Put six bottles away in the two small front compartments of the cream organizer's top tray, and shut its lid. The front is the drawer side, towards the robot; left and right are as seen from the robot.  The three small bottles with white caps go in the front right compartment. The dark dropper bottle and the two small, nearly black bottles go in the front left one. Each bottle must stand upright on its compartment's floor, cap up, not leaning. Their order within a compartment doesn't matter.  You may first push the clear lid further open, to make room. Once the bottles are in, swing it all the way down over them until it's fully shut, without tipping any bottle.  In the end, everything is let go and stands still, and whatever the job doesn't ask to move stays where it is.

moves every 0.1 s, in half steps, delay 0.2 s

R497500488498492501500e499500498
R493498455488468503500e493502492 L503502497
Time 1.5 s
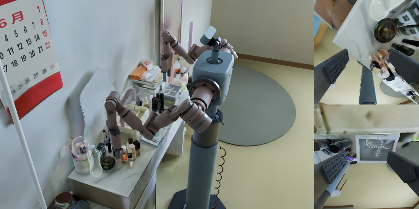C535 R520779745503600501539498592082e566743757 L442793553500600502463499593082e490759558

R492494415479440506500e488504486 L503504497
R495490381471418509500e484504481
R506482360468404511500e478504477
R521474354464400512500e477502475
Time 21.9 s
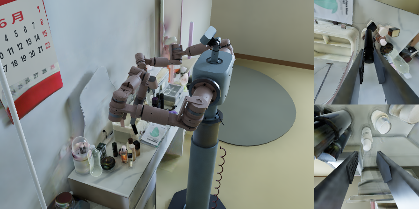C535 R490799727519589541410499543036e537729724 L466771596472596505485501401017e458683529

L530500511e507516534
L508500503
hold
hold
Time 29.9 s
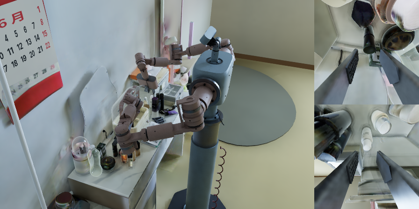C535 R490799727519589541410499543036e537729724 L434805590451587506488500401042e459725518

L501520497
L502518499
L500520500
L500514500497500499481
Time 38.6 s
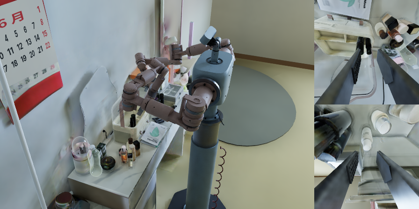C535 R490799727519589541410499543036e537729724 L473770613457590502484495401031e465694558

L522508310482494471500e472572360
L515506373488496481500e488546406
L507504448494498491500e497520460
L502502488
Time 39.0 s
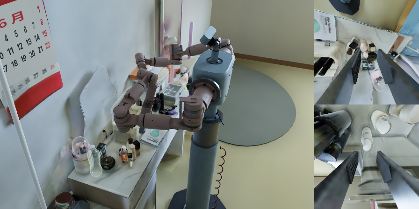C535 R490799727519589541410499543036e537729724 L478772574479597487486484402031e457707532

hold
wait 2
R500512500
R499524498
R500528496499498498500
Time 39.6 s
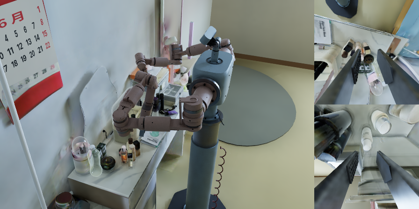C535 R490799727518589541410499543036e537730724 L478773570481597486486483402031e456710528

R501518497
R500518500
R500524500
R501530497
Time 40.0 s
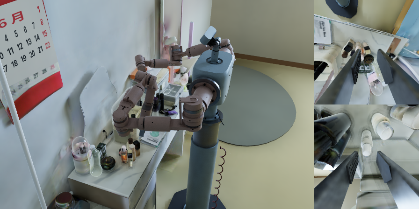C535 R489803726519590540409500543036e537731723 L478773570481597486486483402031e456710528

R501520497
R500518500
R501520502
R500514500500500500480
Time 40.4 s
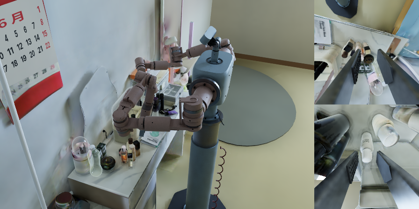C535 R489808726519590540409500542036e537733722 L478773570481597486486483402031e456710528

R500504500500500500480
R500500500500500500491
R500500500500500500493
R500500500500500500493
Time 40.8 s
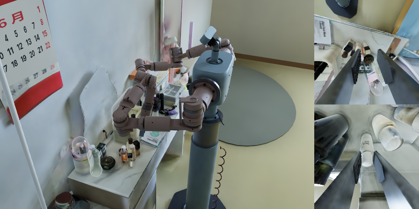C535 R489810726519590540409500543023e538734721 L478773570481597486486483402031e456710528

R502500499500500500493
R499490496
R495480493
R498460494
R497442497
R497424499
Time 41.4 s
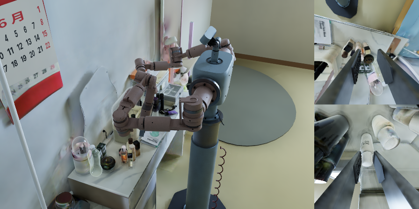C535 R489806725518589541409499542023e537732721 L478773570481597486486483402031e456710528

R498410501
R496404501
R496404501
R498404501
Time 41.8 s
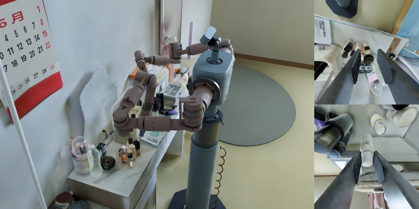C535 R489791725519589541409500542023e535726723 L478773570481597486486483402031e456710528

R498404501
R498404501
R498404501
R496434491498490501490
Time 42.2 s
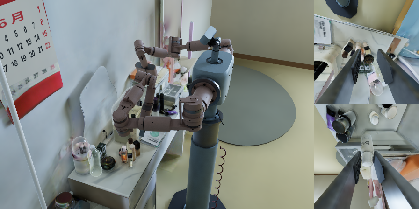C535 R489772725519589541409500542023e533715724 L478773570481597486486483402031e456710528

R494464481496480501490
R495480476496476500504
R495480476496476500500
R499480477496478500490e501478508
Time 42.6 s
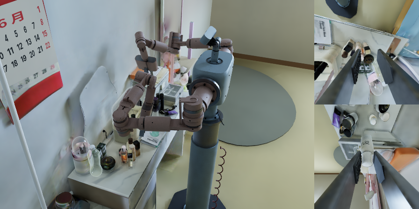C535 R488760722514590540405501531023e532708724 L478773570481597486486483402031e456710528

R502480478497476499490e502478510
R503480480497476499504
R503482480497476497500
R502488488497486499490
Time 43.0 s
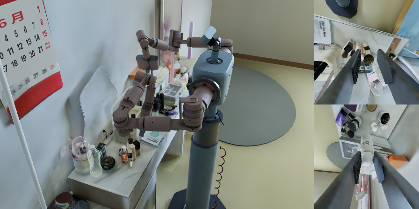C535 R488756717509591540401502516023e532705725 L478773570481597486486483402031e456710528

R500496496
R500500500500500500504
hold
R500500500500500500490
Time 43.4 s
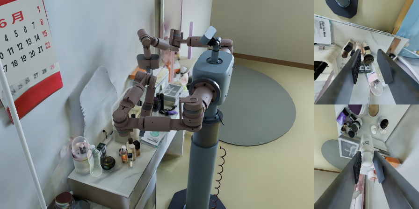C535 R488755715506592539400503508023e532704725 L478773570481597486486483402031e456710528

hold
R500500500500500500504
R506508441497480497500e492506475
R533524314485432491490e482522423
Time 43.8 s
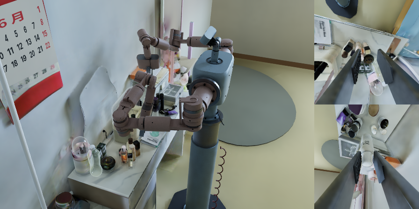C535 R488755715506592539400503508023e531705724 L478773570481597486486483402031e456710528

R575532226478396483490e479532383
R586524275482412483504e487526398
R548510399493460492500e495512450
R513502478497492499490
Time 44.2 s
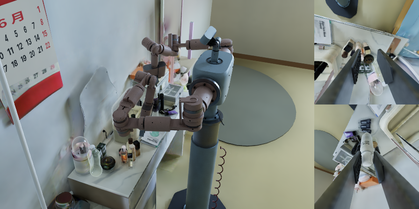C535 R497759678496595530409509460023e529708712 L478773570481597486486483402031e456710528

hold
R500500500500500500504
hold
R500500500500500500490
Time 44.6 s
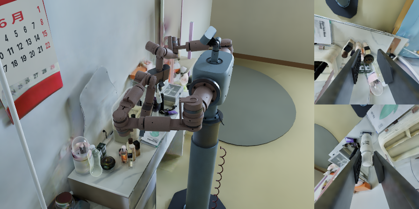C535 R501760670495596527414510450023e528709706 L478773570481597486486483402031e456710528

R480514489503492507490e500500494
R432544465509472522504e500500483
R398560446513454533500e499498477
R417546454512460530490e499498481
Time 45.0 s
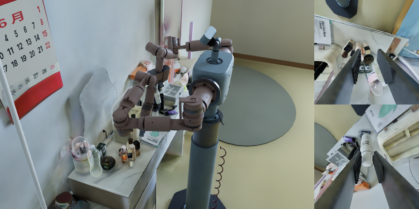C535 R497762668490595528416507446023e528709706 L478773570481597486486483402031e456710528

R463520478505482513490e501500491
R491504495501496502504
hold
R500498500501500502490
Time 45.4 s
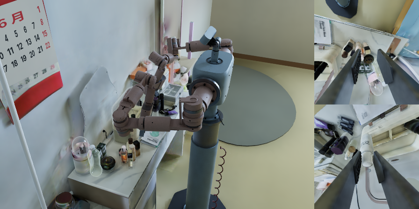C535 R485770661470591529429499429023e528709702 L478773570481597486486483402031e456710528

hold
R500500500500500500504
hold
R500500500500500500490
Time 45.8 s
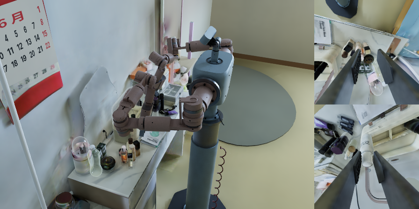C535 R484770661469591529429499429023e528709702 L478773570481597486486483402031e456710528

R489502504501500504490
R478502509505500507504
R472504511505500507500
R471504509503500507490
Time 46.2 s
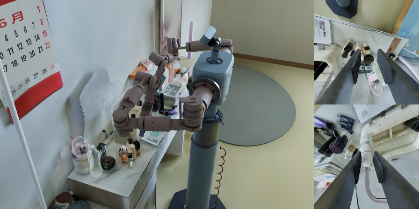C535 R483770662468590530429499429023e528709703 L478773570481597486486483402031e456710528

R476502510503500507490
R487510505501500504504
R494518502
R497522503499500498490
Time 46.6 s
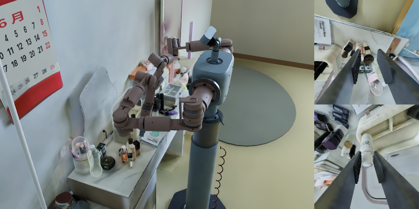C535 R478771663463587532429497429023e528710703 L478773570481597486486483402031e456710528

R498524505
R499526507498500494504
R501526508496500491500
R501526508497500493490
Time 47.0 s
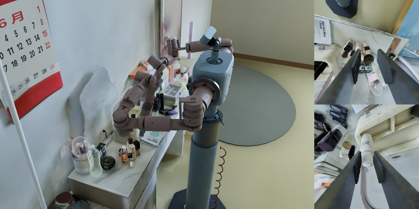C535 R477775664464588532430497429023e528711703 L478773570481597486486483402031e456710528

R498528505498500494490
R499524503499500496504
R500520500
R500510500502500499514
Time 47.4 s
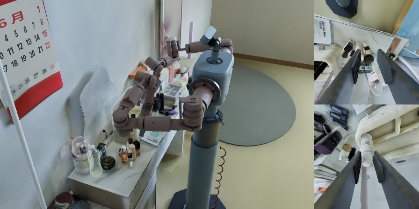C535 R477780665468590530430499429023e529714705 L478773570481597486486483402031e456710528

R500504500502500499506
hold
hold
hold
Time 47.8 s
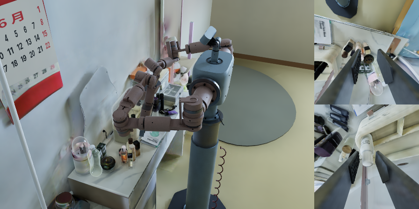C535 R477782665469590531429500429031e529715704 L478773570481597486486483402031e456710528

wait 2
R505488496
R510474492
R516456485
R518442480
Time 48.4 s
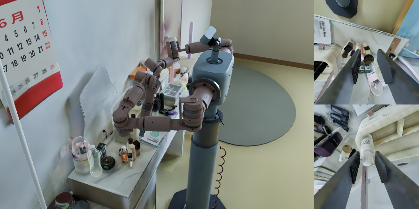C535 R477781665469590531429500429029e529714704 L478773570481597486486483402031e456710528

R519436477498500501513
R521434477498500501513
R512460487500500500505
R502486495
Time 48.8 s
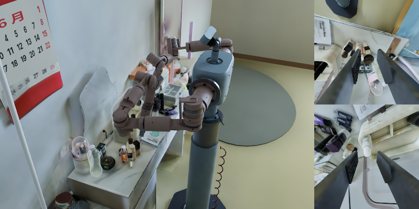C535 R481770662469590531429500429039e528709702 L478773570481597486486483402031e456710528

hold
hold
R532494515493508492500e500504522
R598472551479528474500e505514565
R640448590473538466500e512518599
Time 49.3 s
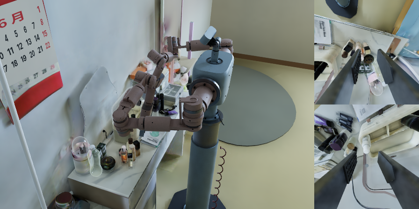C535 R483766660470590530429500430042e528706702 L478773570481597486486483402031e456710528

R611450587481528475500e514516587
R547476546494512490500e508508542
R508494510
hold
